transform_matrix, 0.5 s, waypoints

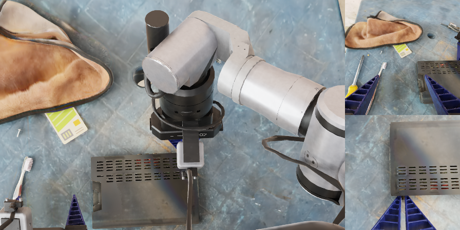R 296 -28 24, -45 5 -89, 12 99 0, 9. L 238 215 132, 79 -15 -60, -15 -99 4, 90. Camera 163 18 1051, 19 -3 -98, -17 -98 0
right matrix: -0.885 0.119 -0.450 0.296 0.107 0.993 0.053 -0.028 0.453 -0.001 -0.891 0.024; gripper: 0.009
left matrix: 0.597 -0.154 0.787 0.238 -0.057 -0.987 -0.150 0.215 0.800 0.044 -0.598 0.132; gripper: 0.090

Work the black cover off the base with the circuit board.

right matrix: -0.916 0.019 -0.400 0.301 -0.026 0.994 0.107 -0.027 0.400 0.109 -0.910 0.092; gripper: 0.000
left matrix: 0.663 -0.171 0.729 0.273 0.343 -0.796 -0.499 0.170 0.665 0.581 -0.469 0.154; gripper: 0.057
